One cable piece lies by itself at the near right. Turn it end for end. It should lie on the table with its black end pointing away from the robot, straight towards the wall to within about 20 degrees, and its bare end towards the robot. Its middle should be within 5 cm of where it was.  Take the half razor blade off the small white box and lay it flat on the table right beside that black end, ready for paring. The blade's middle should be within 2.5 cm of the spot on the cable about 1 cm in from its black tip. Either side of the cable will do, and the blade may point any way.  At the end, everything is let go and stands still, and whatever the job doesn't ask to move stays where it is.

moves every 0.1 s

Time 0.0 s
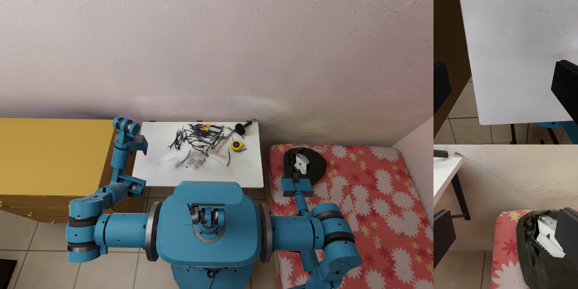C561 R603798375504539592600496497072e602779231 L393794397501600501600499497073e386769343

R494500502497500500500
R485500505495499501500 L498498501
R470498511490499501500 L498498501
R458499515485499500500e513523563 L498499501
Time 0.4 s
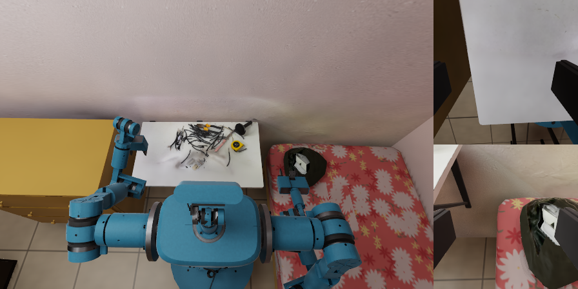C561 R596801377505553585600496497072e601783243 L393795397501600501600499497073e386769343

R444495522482498501500e502527594
R438496526478498500500
R432492529477498501500
R431493528476498502500e449491616
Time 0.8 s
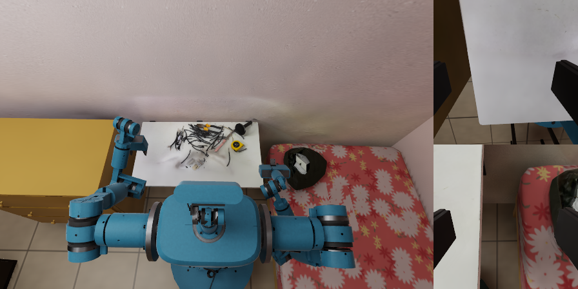C561 R571802386504580559600496498072e588789287 L393795397501600501600499497073e386769343

R431492528477498502500e456476605
R434493528477498500500
R434495526476498501483
R434494525476498501483e459448571
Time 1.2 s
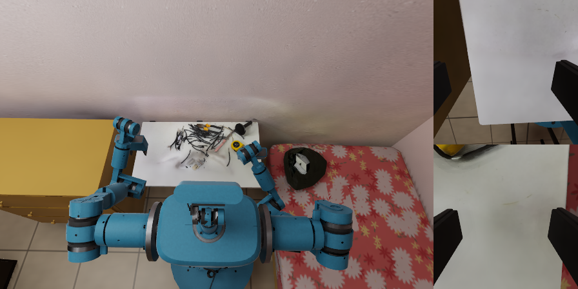C561 R543802397502597524600498501060e569775325 L393795397501600501600499497073e386769343

R442498521479499501493e473450559
R454501519483499501500
R468508513489499501500
R481513509494499500500
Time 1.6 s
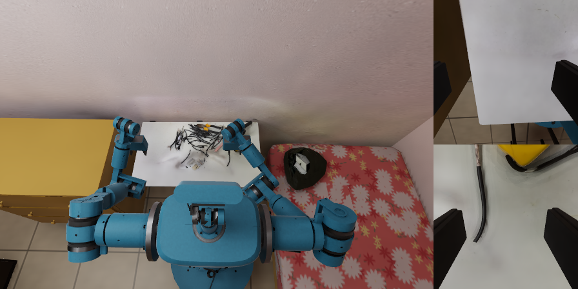C561 R526805404500600501600500502057e561759343 L393795397501600501600499497073e386769343

R491515503497499499500
R497513501
R497509500e514500506
R499505500e518498509
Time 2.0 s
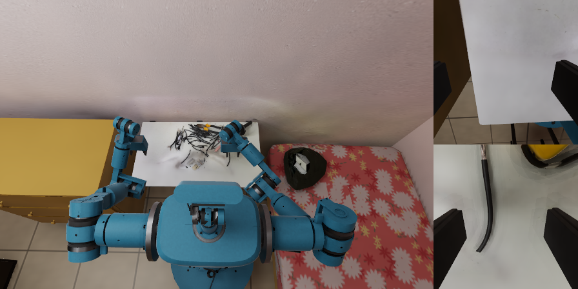C561 R524810403500600499600500502056e563757345 L393795397501600501600499497073e386769343

R502502501
hold
R498499500
R498500500
R497500500
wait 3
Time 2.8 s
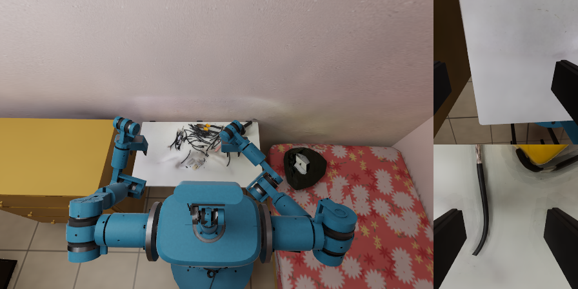C561 R525811404501600499600499503056e565757346 L393795397501600501600499497073e386769343

R497502500500501501471
R494504499500501500471
R491508498500501500483
R488511498500502500500e503496504
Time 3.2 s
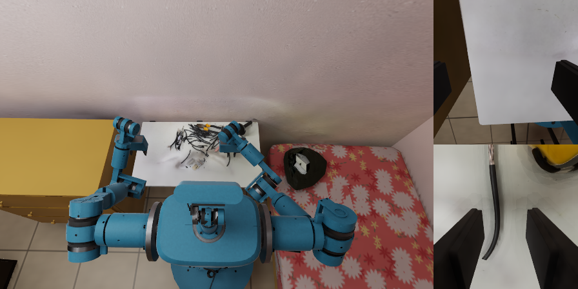C561 R521813403500600499600500501030e564757346 L393795397501600501600499497073e386769343

R493512498e508496506
R501512501
R500509500
R500505500
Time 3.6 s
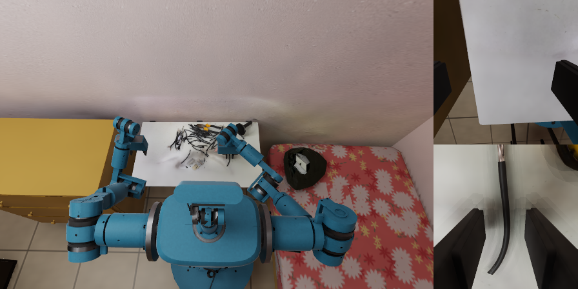C561 R520817404501600500600499500028e566756347 L393795397501600501600499497073e386769343

R500503500e507497505
Re507497505
R502500501
hold
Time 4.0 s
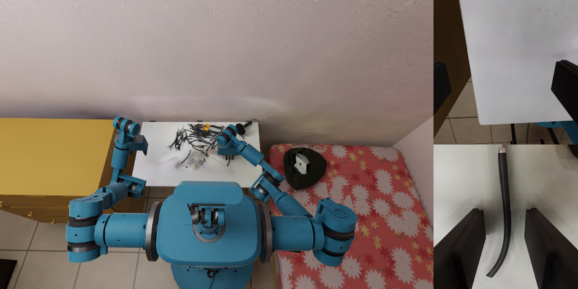C561 R520818403501600499600499500028e568756348 L393795397501600501600499497073e386769343

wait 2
R500501500
hold
R500502500e508496506
R500502500e510495507
R503502502
R501502501
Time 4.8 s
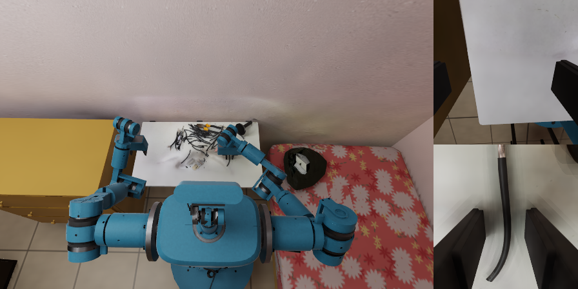C561 R520819403501600500600499500028e570754349 L393795397501600501600499497073e386769343

hold
R500502500
R500503500e507496506
R500500500
R500500500
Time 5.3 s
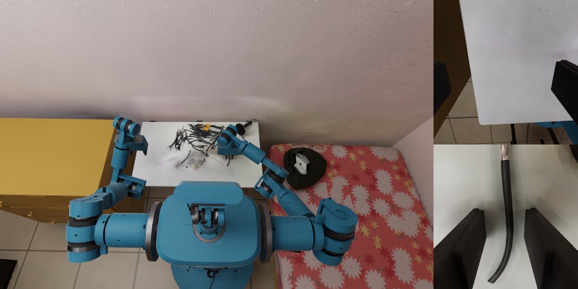C561 R520819404500600500600500500028e572753351 L393795397501600501600499497073e386769343

R498501499
R500500499
R501499499
hold
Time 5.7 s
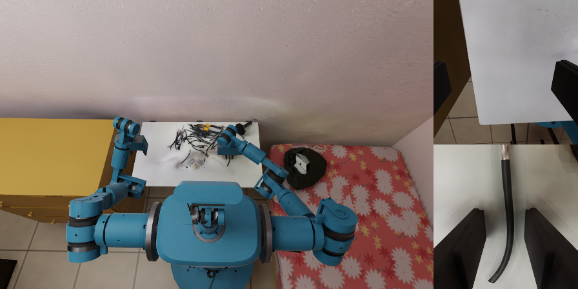C561 R520819404500600500600500500028e572753351 L393795397501600501600499497073e386769343

hold
hold
R500500500500500501472
R500500500500500501472
R500500500500500500485
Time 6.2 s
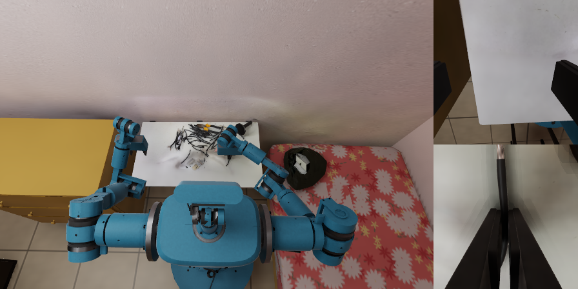C561 R520819404500600500600500500005e572753351 L393795397501600501600499497073e386769343

hold
hold
hold
R500495500
R500491500
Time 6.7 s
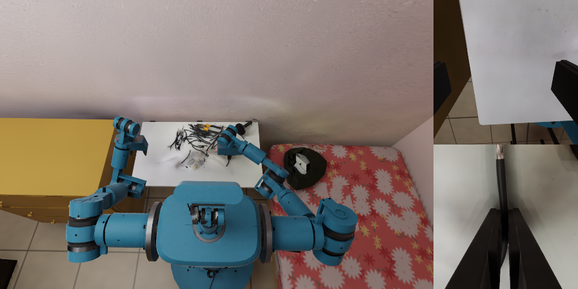C561 R520818403500600500600500501004e572753351 L393795397501600501600499497073e386769343

R499482500
R499475500
R499481500500509500496e503490508
R498487499500517500496e501493505
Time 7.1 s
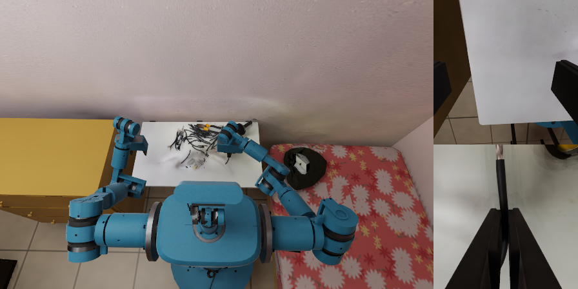C561 R520810403500600499599500490004e572751353 L393795397501600501600499497073e386769343

R498493499500527500496
R496499497500538500496
R495500496500546500496
R495501496499551500496
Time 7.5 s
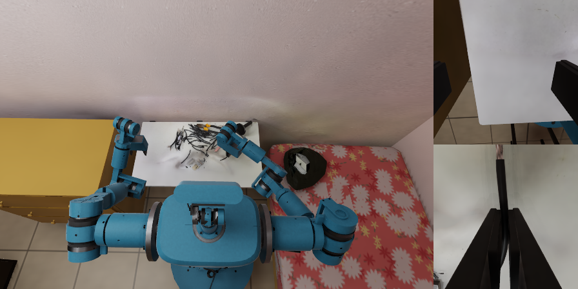C561 R518808402500600500573500432004e569752351 L393795397501600501600499497073e386769343

R495501495499551501496
R495500495500551500496e494505494
R495500495500552500496e494503495
R496500496500551500496
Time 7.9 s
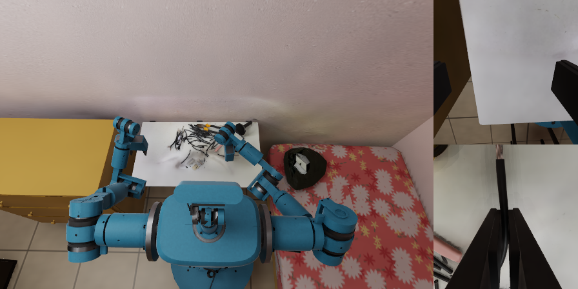C561 R517808401500600500508500400004e565754348 L393795397501600501600499497073e386769343

R495500495499551500496
R495500496500552500496
R495501496500551501496e495503495
R496503496499551501496e501501500
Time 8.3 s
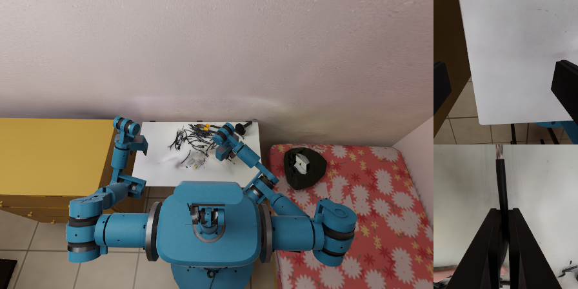C561 R515808399499600499425499434004e560756344 L393795397501600501600499497073e386769343

R499508499500544499496
R499513500500537499496
R499516499500526500496
R500516499500515500496
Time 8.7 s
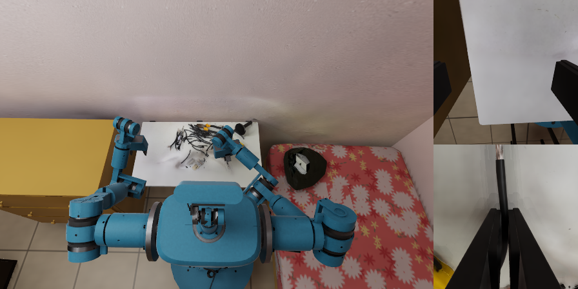C561 R515814398500600500402500479004e560757343 L393795397501600501600499497073e386769343

R500512499499507500496e510501504
R500506499e513498508
R502502501
hold
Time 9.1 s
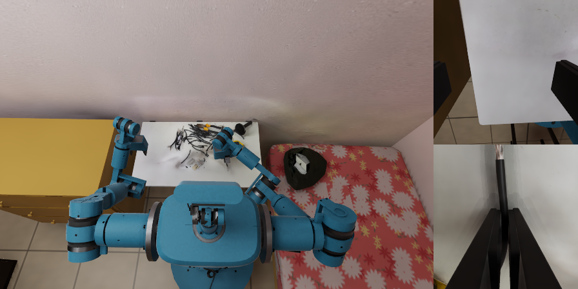C561 R515817398500600498402500482004e563757344 L393795397501600501600499497073e386769343

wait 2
R500501500
R500503500
R500504500
R501504500e512498507
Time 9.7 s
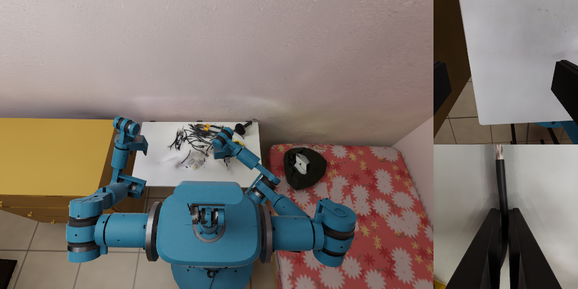C561 R514818398500600498402499482004e563757344 L393794397501600501600499497073e386769343

R500502500500500500520e514496509 L508501499500502500500
R503500503501500500520 L515501499500504500500
R501500501501500500511 L530501500500508500500
L543502499500511500500
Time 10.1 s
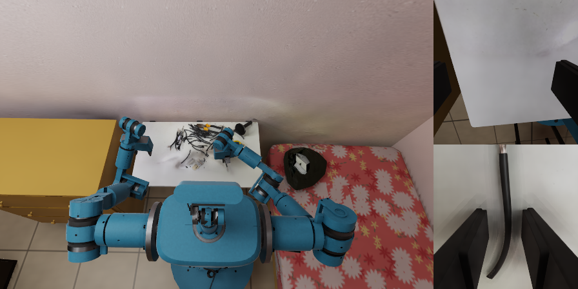C561 R515818398500600499402500482024e567756347 L402795397501600501599499488073e391770344

R500495500e508493509 L556503499500514500500
R500490500e511491512 L564504499499516500500
R506479501 L566504498499517500500
R508469499 L566503498500517500500
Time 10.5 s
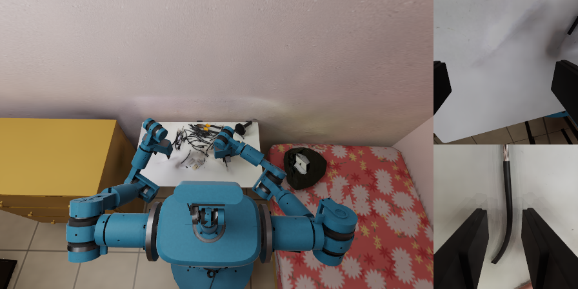C561 R516812398500600499402500482024e571754350 L430797396501600500593499465073e404769345

R519466496 L566503499500517501484e523490510
R530466493 L566503499500517501484e521486513
R545477489 L565503499500517500494
R555487486 L565503498499517500500
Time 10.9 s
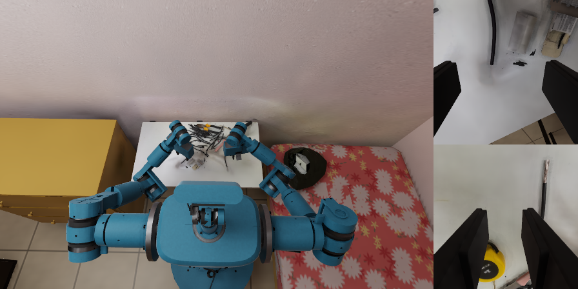C561 R531799394500600500402500482024e582756351 L458798395500600499581499442059e415763349

R559496484 L556508498499514501500
R560500484 L548512499500512500500e513484512
R552502486 L533520499500508500500e500490510
R543502489 L516527501500505501500
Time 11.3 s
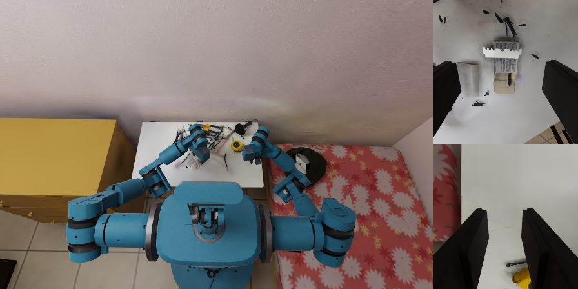C561 R555798387500600500402500482024e600763345 L477805395500600499571499429059e422758353

R529501493 L507526500
R516500495 L501523499
R507500497e501504496 L499515499
Re497503497 L499508499e493500502
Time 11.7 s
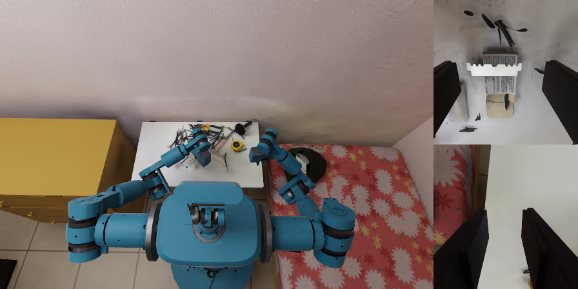C561 R561798385500600500402500482024e605765343 L478814394500600498570499428059e422760351

L500503500e494498504
hold
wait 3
L499501501
L499502503
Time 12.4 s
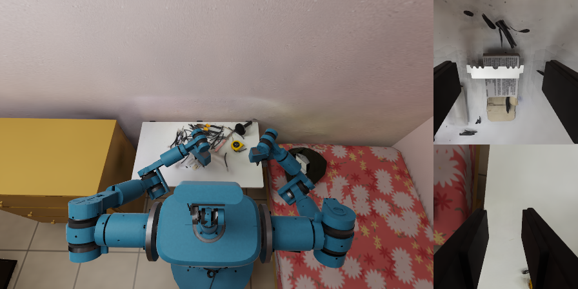C561 R561798385500600500402500482024e605765342 L478814394500600499570499428059e421759352

L499504503500502500500
L500506503
L500504502
L500502500
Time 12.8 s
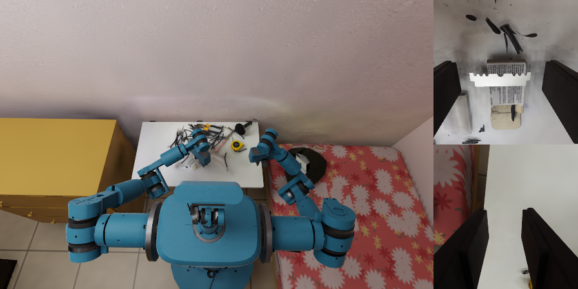C561 R561798385500600500402500482024e605765342 L478816395500600499569499427059e420759352

L500501500
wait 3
L500501500500500500494
L500503500500500500494
L500503500
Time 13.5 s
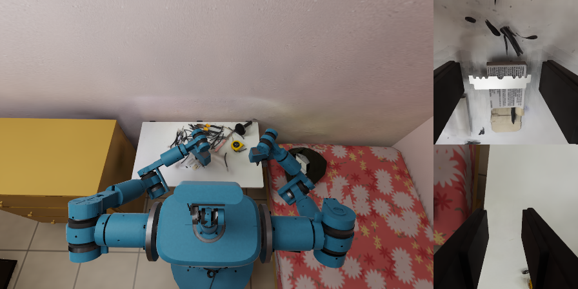C561 R561798385500600500402500482024e605765342 L478817396500600499569499427054e420759352

L500502500
L500502500
L500503500
L500502500
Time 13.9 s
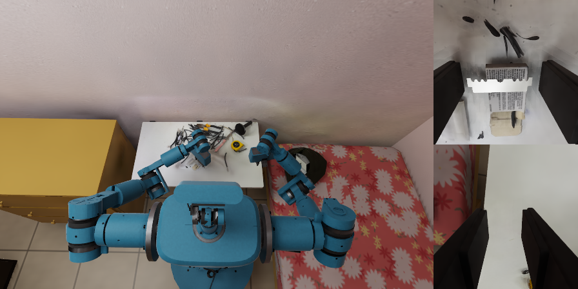C561 R561798385500600500402500482024e605765342 L478818396500600499569499427054e420760352

hold
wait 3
L499501500500500500495
L499501500500500500495
L500500500500500500494
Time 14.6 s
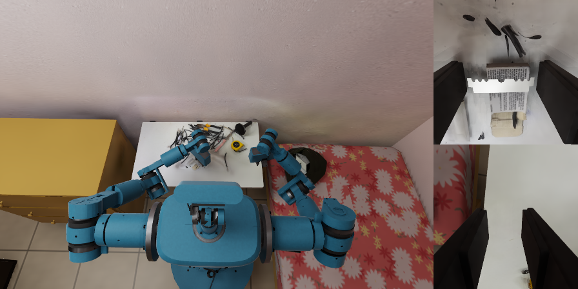C561 R561798385500600500402500482024e605765342 L478818396500600499569499427050e420760352

L500500500500500500494
L500500500500500500494
L500500500500500500494
L500500500500500500494
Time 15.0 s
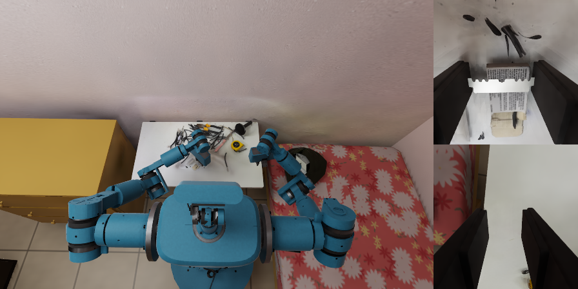C561 R561798385500600500402500482024e605765342 L478818396500600499569499427042e420760352

L500500500500500500494
L500500500500500500494
L500500500500500500495
L500500500500500500495
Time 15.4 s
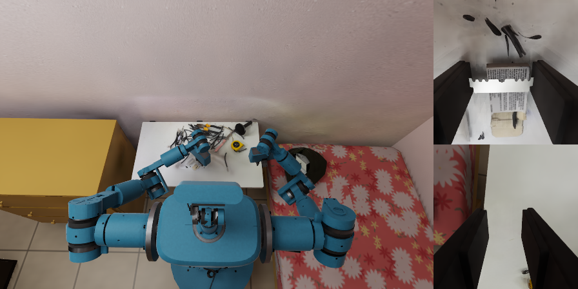C561 R561798385500600500402500482024e605765342 L478818396500600499569499427041e420760352

L500496500500500500507
L500492500
L501486501500501500500
L503480501501503500500
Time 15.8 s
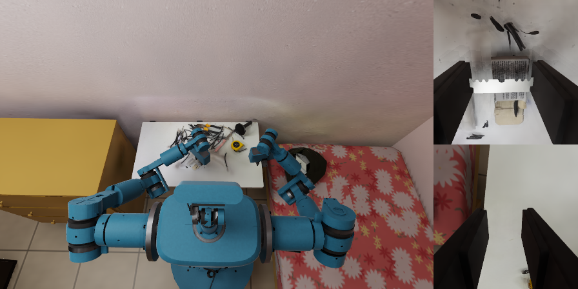C561 R561798385500600500402500482024e605765342 L477814396500600499568499426041e420758353

L511484505501511498500
L519490509501519497500
L528495514504530496500
L537498518505540495500
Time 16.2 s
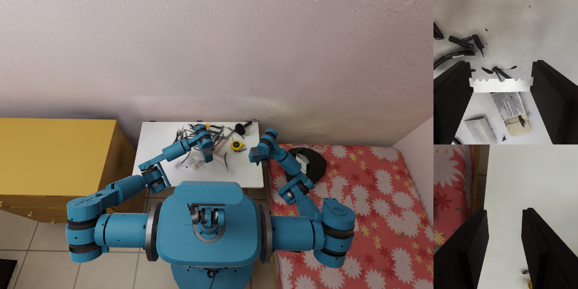C561 R561798385500600500402500482024e605765342 L488810400506600501534499406041e424751358

L540499520506544496500
L543498521508546496500
L540498519508542496500
L536499517508537497500e527482499
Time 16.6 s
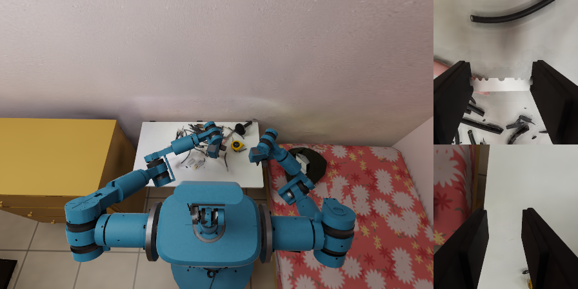C561 R561798385500600500402500482024e605765342 L504810408515599505474509404041e431741362

L526502512507526499500e522487498
L519505507504517499500
L508507504502509500500
L499508503
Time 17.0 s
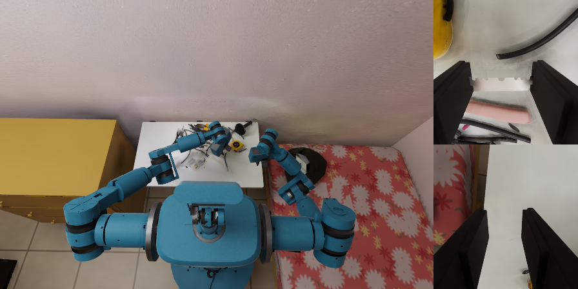C561 R561798385500600500402500482024e605765342 L513812411519598507447516417041e437734363

L499507501
L500504500
L500502500
hold
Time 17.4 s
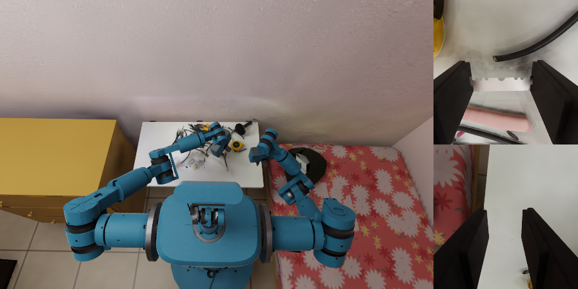C561 R561798385500600500402500482024e605765342 L513814411518598507447516417041e437734363

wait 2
L500501500
L499502499
L499502499
L499502500e500508496
L498502500e500509495
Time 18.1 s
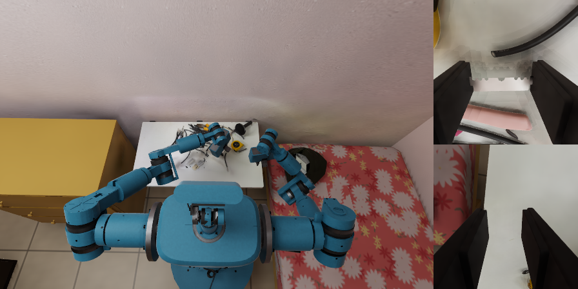C561 R561798385500600500402500482024e605765342 L512815412518598508447516417041e437735362

L499502498
L500502499
hold
L500502500
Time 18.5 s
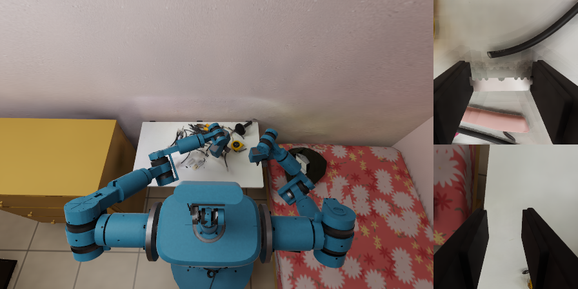C561 R561798385500600500402500482024e605765342 L512816411518598507447516417041e437736362

hold
L500502499
hold
L500502500
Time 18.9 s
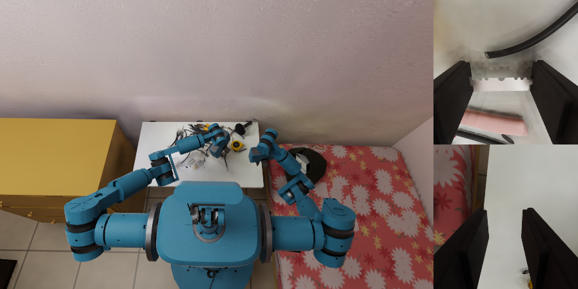C561 R561798385500600500402500482024e605765342 L512816411518598507447516417041e437737361

L500502501
L500502500
hold
L500502500
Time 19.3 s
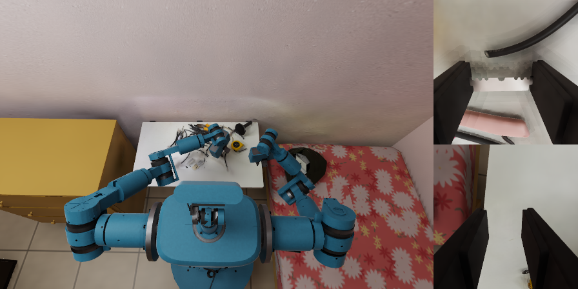C561 R561798385500600500402500482024e605765342 L511817411518598507447516417041e437737361

L500502500
L500500500
hold
L500500500
L499499500
hold
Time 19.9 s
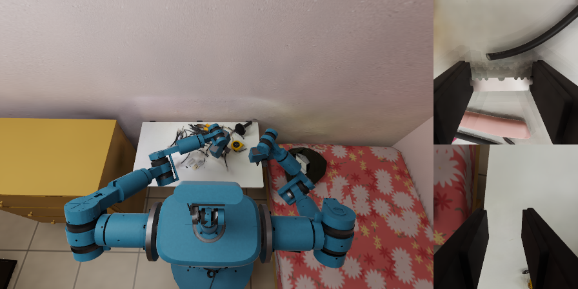C561 R561798385500600500402500482024e605765342 L512817411518598507447516417041e437737361

hold
hold
hold
L500500500500500500514
L500500500500500500511
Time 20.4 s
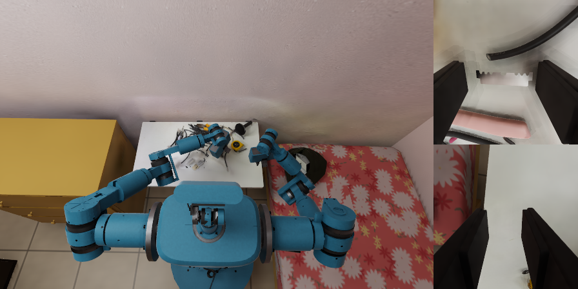C561 R561798385500600500402500482024e605765342 L512817411519598507447516417049e437737362

L500499500
hold
L500497500
L500493500
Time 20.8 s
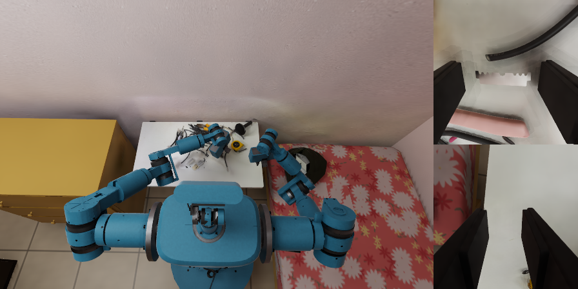C561 R561798385500600500402500482024e605765342 L512816411519598507447516417053e437737362

L499486499
L498479498e499507497
L496477497e498510495
L497479494
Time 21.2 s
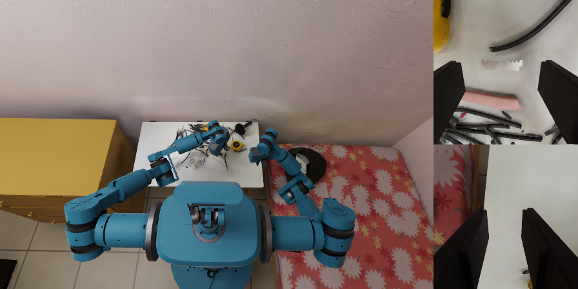C561 R561798385500600500402500482024e605765342 L511807410518598507446516417053e435738361

L497485496
L498491498
L499496499
hold
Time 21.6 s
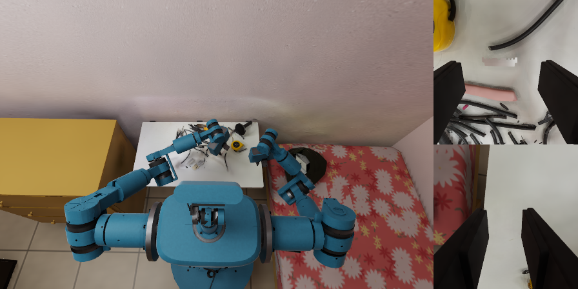C561 R561798385500600500402500482024e605765342 L510804409518598507446516417053e434739362

hold
hold
hold
hold
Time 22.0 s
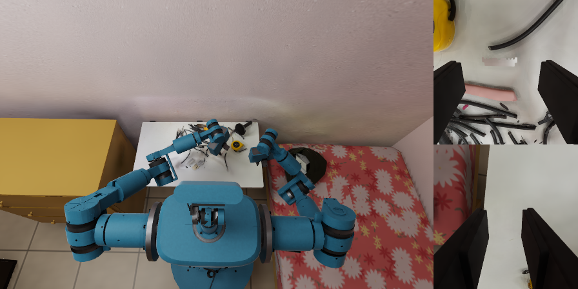C561 R561798385500600500402500482024e605765342 L510804409518598507446516417053e434739362

hold
hold
hold
hold
